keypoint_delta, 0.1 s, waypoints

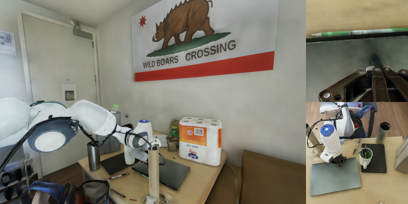R -30 534 771, 8 99 13, -78 -2 63, 0. Camera 568, 0 11 99, 100 2 0

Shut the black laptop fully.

R492444495506500494500501500
